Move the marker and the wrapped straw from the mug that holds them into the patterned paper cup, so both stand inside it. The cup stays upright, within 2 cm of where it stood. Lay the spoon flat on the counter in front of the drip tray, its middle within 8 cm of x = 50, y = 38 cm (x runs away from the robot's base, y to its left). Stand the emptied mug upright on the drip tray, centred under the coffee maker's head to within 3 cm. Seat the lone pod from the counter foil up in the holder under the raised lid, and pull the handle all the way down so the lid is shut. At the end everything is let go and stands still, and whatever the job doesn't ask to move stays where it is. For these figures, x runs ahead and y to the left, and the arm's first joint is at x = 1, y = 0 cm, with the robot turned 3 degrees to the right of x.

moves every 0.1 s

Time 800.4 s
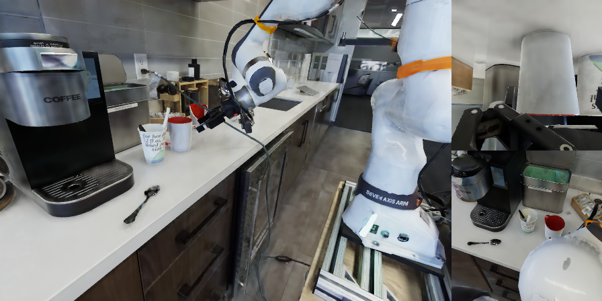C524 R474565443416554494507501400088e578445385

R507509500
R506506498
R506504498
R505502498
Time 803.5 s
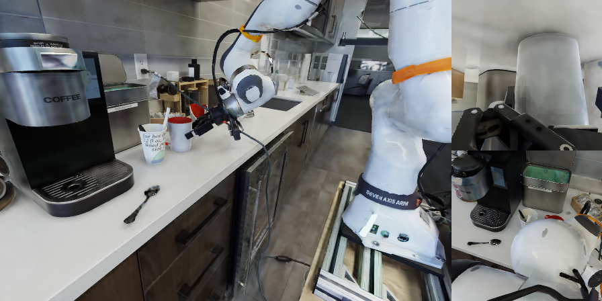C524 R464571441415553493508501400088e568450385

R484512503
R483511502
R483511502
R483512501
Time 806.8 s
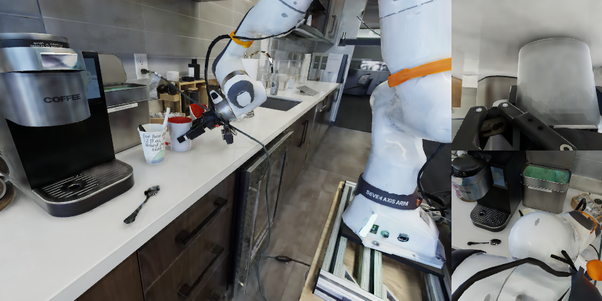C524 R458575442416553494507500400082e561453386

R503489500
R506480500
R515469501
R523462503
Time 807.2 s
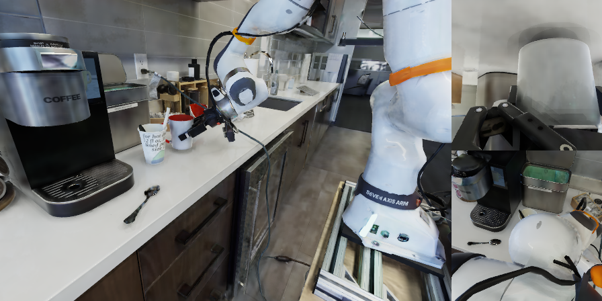C524 R459572442416553494508500400082e564452385

R520468503
R515477502
R508487500
R503495499
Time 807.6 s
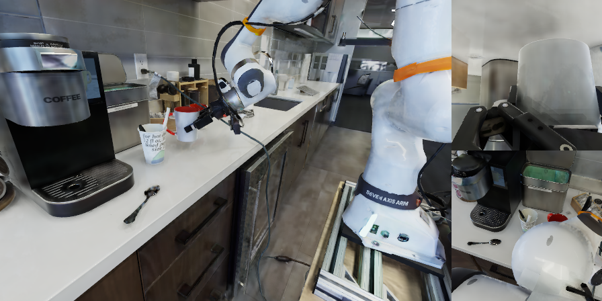C524 R464565442415552494507500400082e572448385

hold
hold
R498498501
R498497502
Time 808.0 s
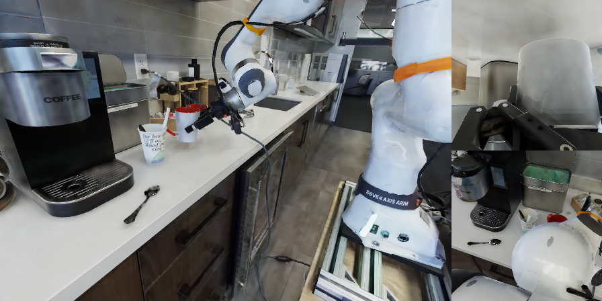C524 R465565442415553493508500400082e572447385

R497497502
R497498502
R497499501
R498500501
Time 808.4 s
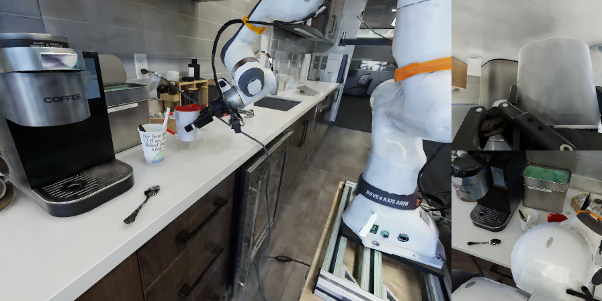C524 R464564442415553494507500400082e572447385

hold
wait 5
R510498491500499500490
R521494481500497500490
R531490471500496500490
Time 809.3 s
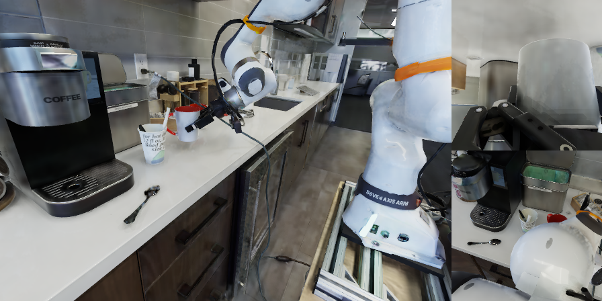C524 R466565441416554493508500400082e574447384

R538485462500496501490
R541480457500495502490
R541478454501494502490
R532479449501494502490
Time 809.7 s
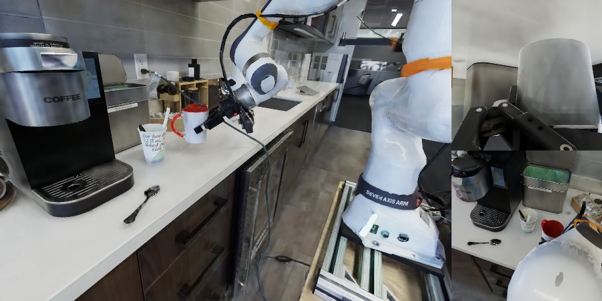C524 R474562432417555490511498401082e584443383

R523481445502493503490
R515484442502493503490
R505488443502493503490
R496491446502494502490
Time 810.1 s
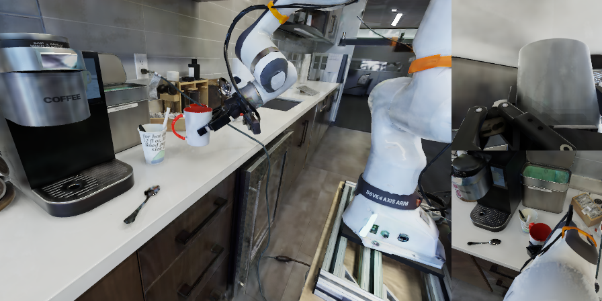C524 R477559416418555484517498402082e594441380

R490493449502495502490
R486495451502495502490
R484496452502496503490
R483497454503496503490
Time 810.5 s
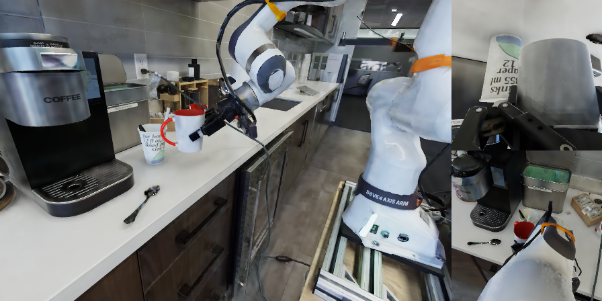C524 R472558401418554480522497403082e594440378

R480497457503496502490
R477498459503496502490
R473499461503497502490
R469502463503497501490
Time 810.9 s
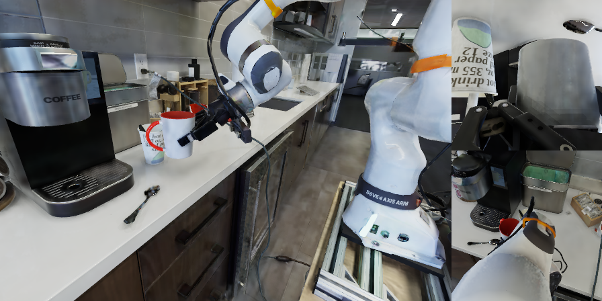C524 R467556388419553476527497404082e592440376

R466504465503497501490
R464505466503497500490
R460506468503498501490
R458507470503498501490
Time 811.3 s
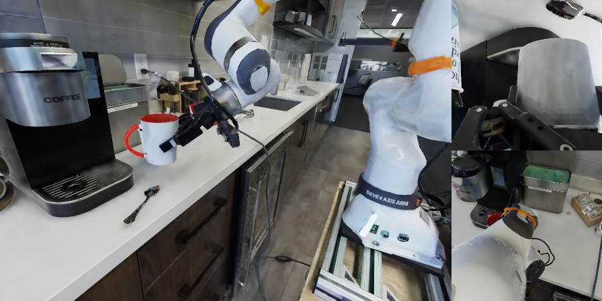C524 R457556377419553473530497405082e585442373

R457507471503498501490
R455508473503499500490
R454508474503499500490
R455509475
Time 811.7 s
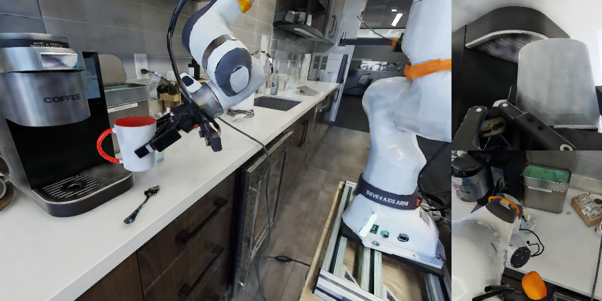C524 R446556368420553472533499406082e576444370

R453510476
R452511478
R455511482500501500490
R454513484
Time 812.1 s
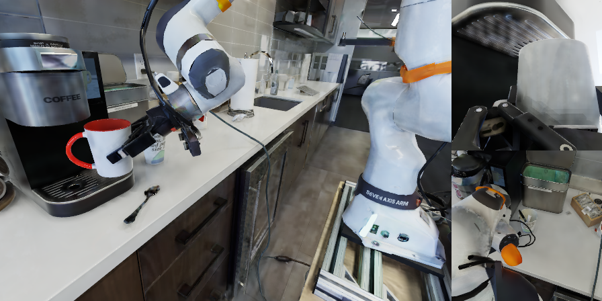C524 R434556361420553471534500406082e567448367

R455514486
R458514488
R463515488
R468516490
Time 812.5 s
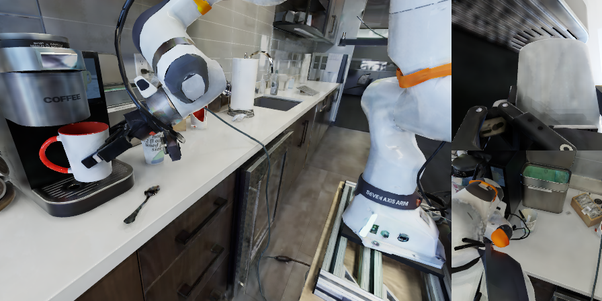C524 R423558358420552471534500406082e559453365

R473516491
R478515493
R482513494
R486513495
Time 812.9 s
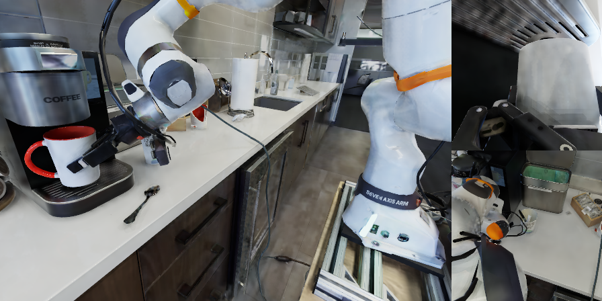C524 R418560356419552472533500406082e554457364

R489514496
R491515496
R492516496
R493516496
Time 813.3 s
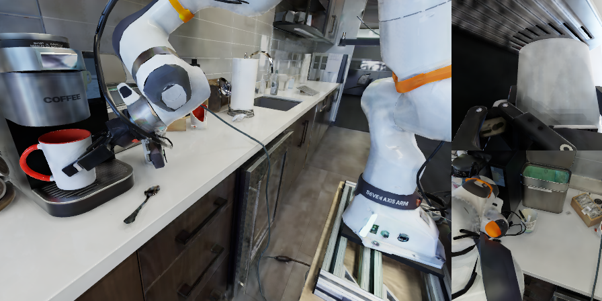C524 R415562356420552472533500406082e552459363

R494513496
R496511497
R497509497
R498508498
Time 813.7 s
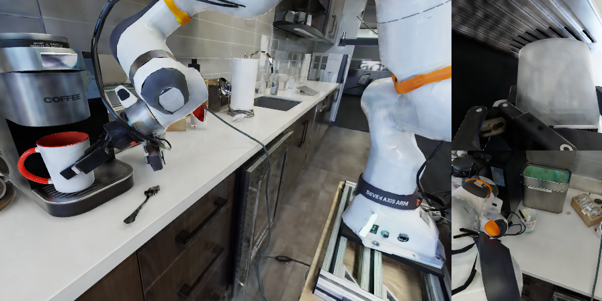C524 R414563355420553472533501406082e551460363

R499507498
R499507498
R499507498
R499505499
R499503500
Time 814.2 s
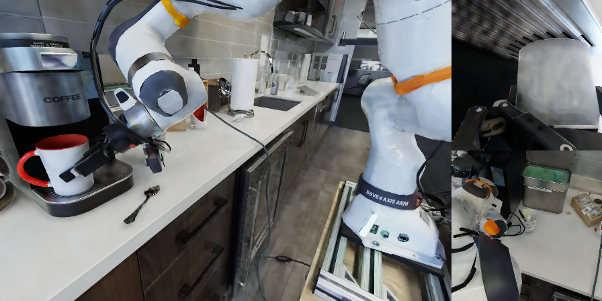C524 R414565355420553472533500406082e550461363

hold
hold
hold
hold
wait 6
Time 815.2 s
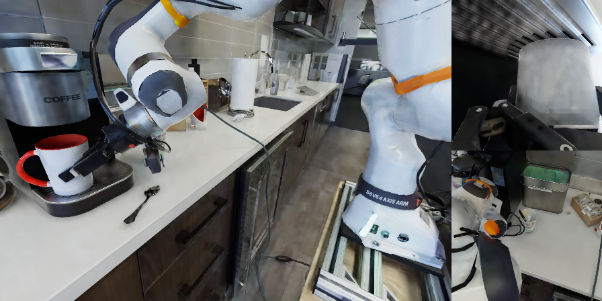C524 R414565355420553472532500405082e550461363

R501502501501499499514
R501502501501500499506
R501502501501500499506
hold
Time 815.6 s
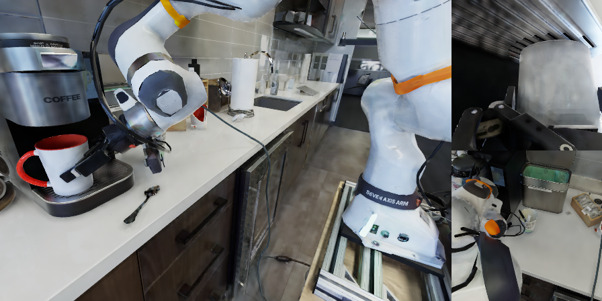C524 R414565355420553473532500405088e550461363

hold
hold
hold
hold
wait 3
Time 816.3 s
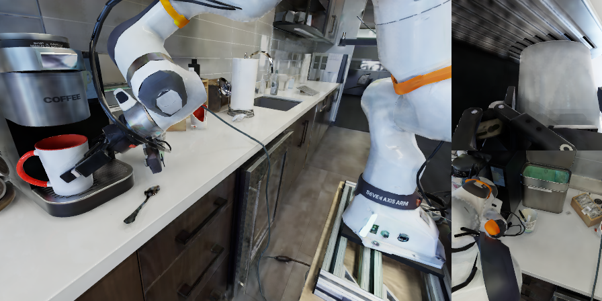C524 R414565355420554473533500405088e550461363

R509496502
R519491505
R531485510
R543478513
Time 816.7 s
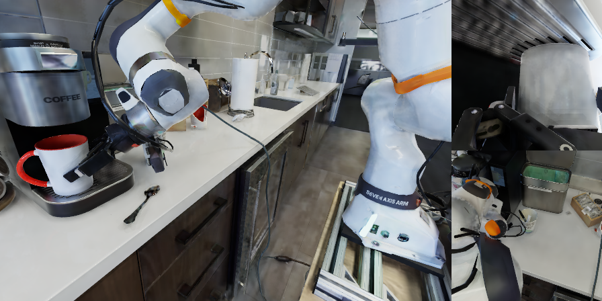C524 R416565356420554473532501405088e551459363

R542477513
R552469515
R559463516
R566457518
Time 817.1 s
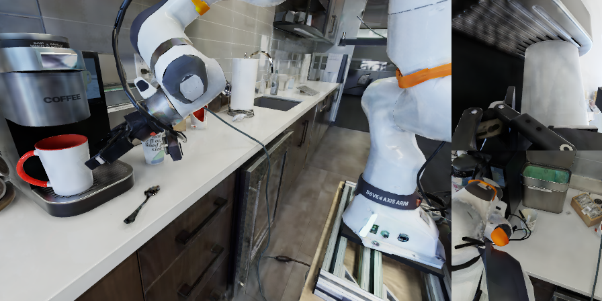C524 R427558361421555474532501405088e561452366

R571452519498498502500
R557462513497499502500
R542475506496499501500
R528488499496500500500
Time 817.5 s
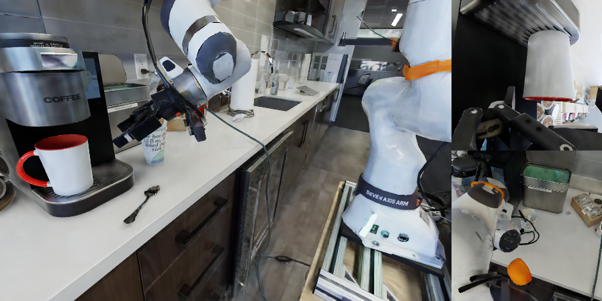C524 R439548366420554474533504406088e574445369

R518497497496500499500
R513500496496500499500
R510499496496500500500
R508497496496500500500
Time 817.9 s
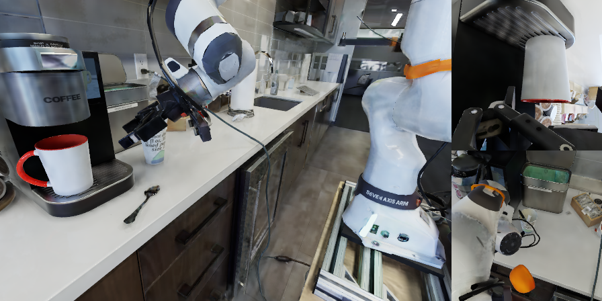C524 R441549366420555474532502405088e576444369

R506495496497499501500
R503495498
R501496499
hold
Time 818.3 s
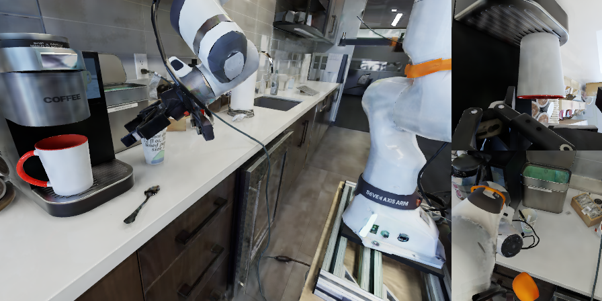C524 R443547364420553472533500406088e579443370

hold
R498501501
R498502501
R499502500
R499502500
R499502500
R499502500
R499502500
R499502500
R499502500
R499502500
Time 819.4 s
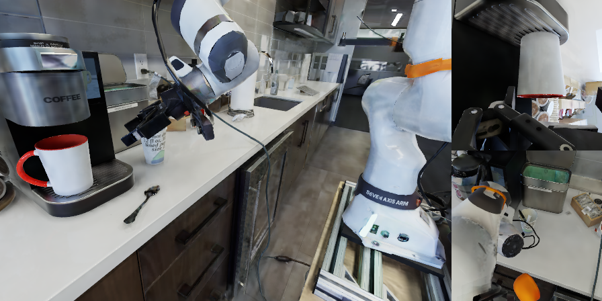C524 R443547365420553472533500406088e579443370

R499501500
R498501501
R498500501
R498499501
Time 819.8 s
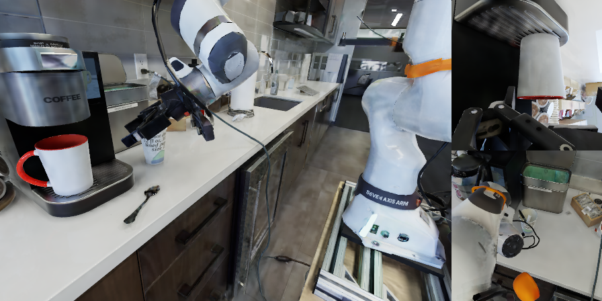C524 R443548365420553472533500406088e579443370

R498499500
R498499500
R498499500
R498499500
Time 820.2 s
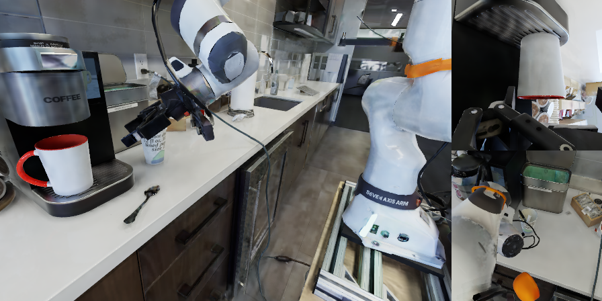C524 R443548365420553472533500406088e579443370

done
